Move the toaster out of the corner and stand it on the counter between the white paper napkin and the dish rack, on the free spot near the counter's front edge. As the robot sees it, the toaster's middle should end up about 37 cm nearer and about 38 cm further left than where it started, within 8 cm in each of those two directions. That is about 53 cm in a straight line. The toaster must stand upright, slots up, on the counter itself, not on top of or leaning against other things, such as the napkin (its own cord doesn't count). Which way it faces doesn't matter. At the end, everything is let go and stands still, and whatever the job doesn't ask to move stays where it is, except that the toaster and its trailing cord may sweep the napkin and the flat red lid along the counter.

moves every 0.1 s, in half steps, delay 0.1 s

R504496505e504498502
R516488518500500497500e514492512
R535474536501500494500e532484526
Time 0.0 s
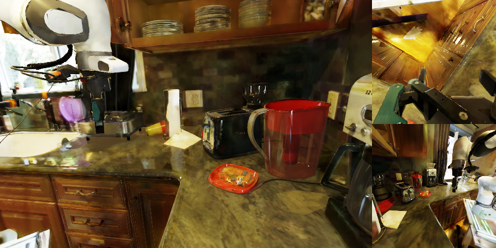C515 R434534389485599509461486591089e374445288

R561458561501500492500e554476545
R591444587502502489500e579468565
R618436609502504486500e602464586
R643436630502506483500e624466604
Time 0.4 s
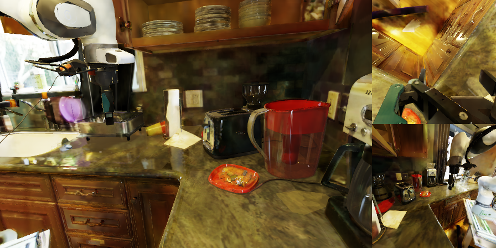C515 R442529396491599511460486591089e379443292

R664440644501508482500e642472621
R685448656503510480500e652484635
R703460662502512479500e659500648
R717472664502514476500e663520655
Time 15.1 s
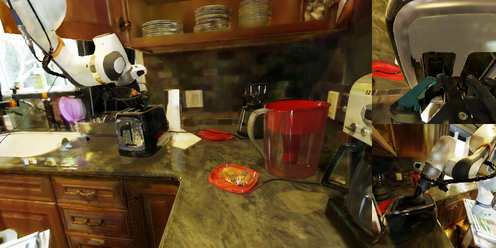C515 R448538466517587546405501532020e409443330

R417492510502482503490
R418492511502482503490
R406496518502484503490
R401500525502486503490
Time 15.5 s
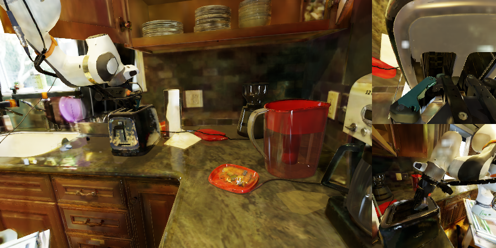C515 R437538468513587547403502523020e408443330

R423500521502490503490
R431506522502494503490
R444508525
R457506523
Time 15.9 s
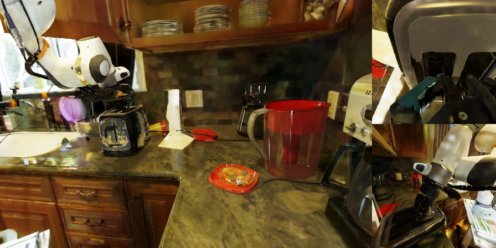C515 R426539471510588547401501517020e407443332

R463512521
R470516517
R475516514
R478516511
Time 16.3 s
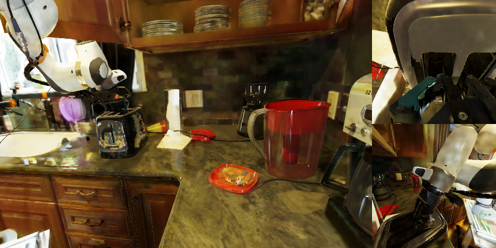C515 R422542473510588547401502517020e408444334

R480514510
R482508509
R483504508
R485504506
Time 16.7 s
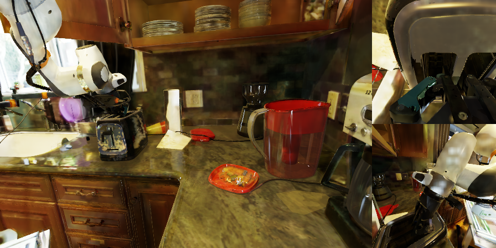C515 R421546473510588547401502517020e409445336

R486504505
R486504505
R485506504
R485508504
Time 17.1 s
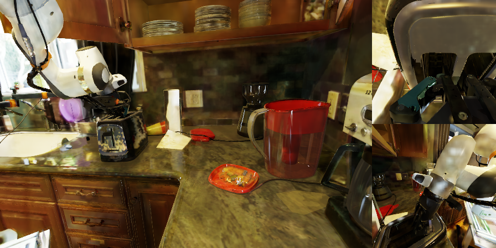C515 R422546474510587547401502517020e409445337

R485510504
R485510504
R484510502
R484510502
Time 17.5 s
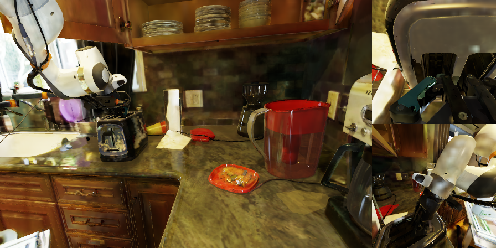C515 R422546474510587548401502517020e409445337

R484510502
R484510502
R483510500
R483510500
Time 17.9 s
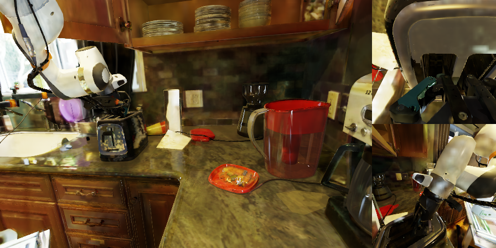C515 R422546474510587548402502518020e409445337

R483510500
R483510500
R483510500
R483510500
R483510500
R492504499501498504521
R500496500501498504521
R500486497501498504521
R497490482495498504513
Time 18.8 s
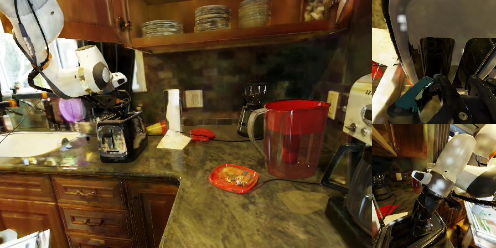C515 R422543477510585552402501518033e409445337

R494500462490500503500
R491506449485500504500
R491500434482498503500
R492494423480498503500
